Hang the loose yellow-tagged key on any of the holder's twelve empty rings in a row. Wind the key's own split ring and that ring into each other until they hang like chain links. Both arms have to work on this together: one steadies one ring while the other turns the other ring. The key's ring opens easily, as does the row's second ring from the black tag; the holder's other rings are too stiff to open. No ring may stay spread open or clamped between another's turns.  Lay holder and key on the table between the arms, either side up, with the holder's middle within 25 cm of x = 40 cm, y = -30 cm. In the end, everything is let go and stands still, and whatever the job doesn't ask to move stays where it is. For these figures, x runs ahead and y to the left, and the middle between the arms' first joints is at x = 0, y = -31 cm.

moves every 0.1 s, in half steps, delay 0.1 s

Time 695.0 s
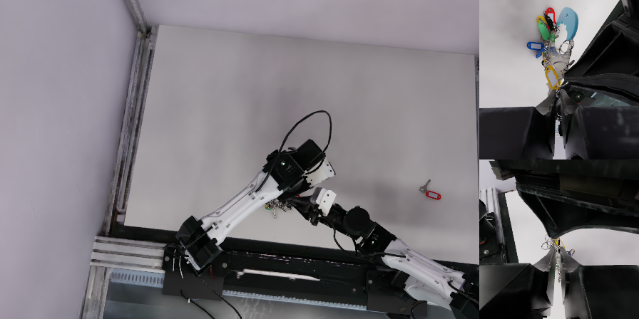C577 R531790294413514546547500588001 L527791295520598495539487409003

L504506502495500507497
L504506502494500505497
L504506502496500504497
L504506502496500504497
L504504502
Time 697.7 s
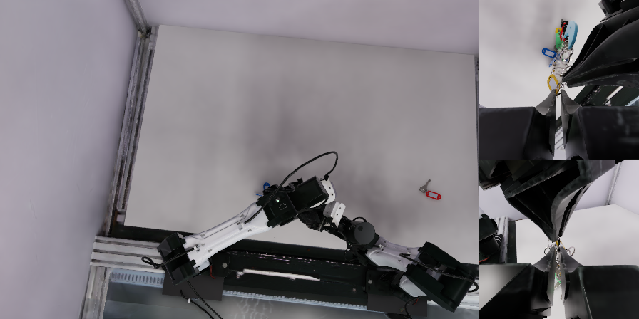C577 R530792292412479543544499590001 L527792292522593530535521409003

R511492513498506504500 L506486516513500491497
R511492513498506504500 L504486516513500491497
R511494511498506504500 L503486514511500491497
R509494509500506504500 L503486514511500491497
R507496507 L501490510508500495497
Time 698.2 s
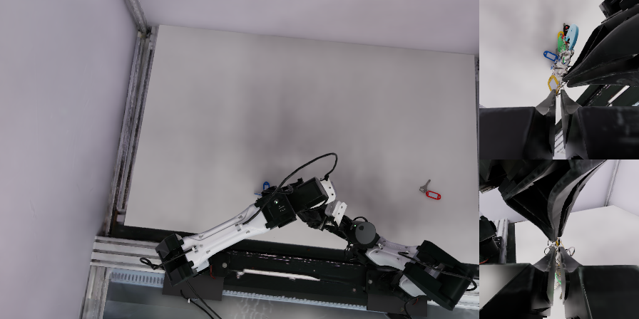C577 R531791293413478544545500589001 L527792293525591532536522409003

R505500506 L499494508
R502504502 L499498506
R500506500 L496502502
R500506500 L496502500
R498506498 L496502500
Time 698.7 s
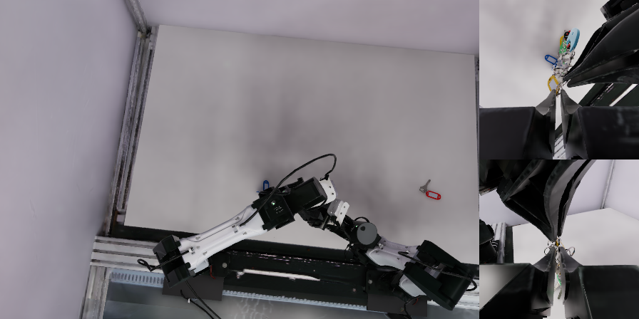C577 R531790294414476545547500588001 L528790294527590535536524410003

R498506498 L496502500
R498506498 L496502500
R498506498 L496502500
R498506498 L496502500
R498506498 L496502498
R498506498 L496502498
R500506500 L496502498
R500506500 L496502500
R498506500 L496502498
R500506500 L496502498
R500506500 L496502498
R500506500 L496502498
R498506498 L498504498497496508497
R498504498 L498504500493494515497
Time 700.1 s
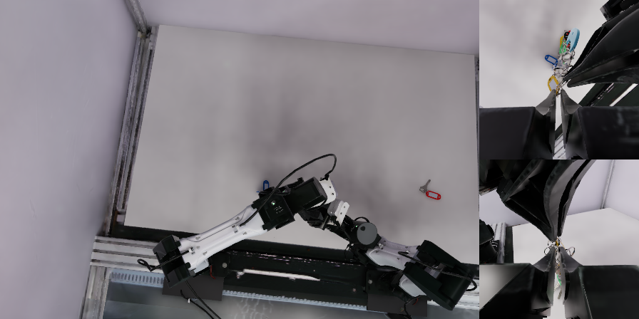C577 R531791294414476545547501588001 L528791294527590534536524410003

R500504500 L498502500490490519497
L498498502490486521497
L496496500492484519497
L496494500492482519497
L494494499492482519497
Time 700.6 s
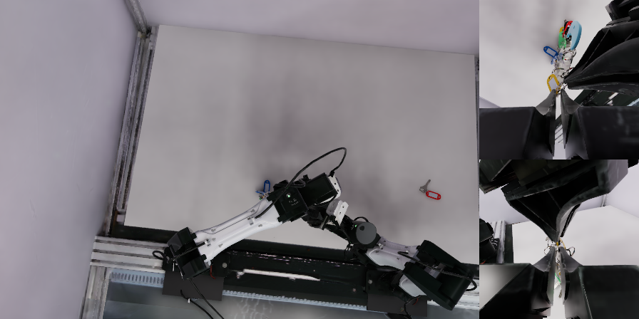C577 R531792294414478546547501588001 L529792295514595529536523410003

R500496500 L494496499492482521497
R500496500 L492498497490482521497
R500494500 L488498497490482523497
R500494500 L487498495494486519497
R500496500 L485496495497488512497
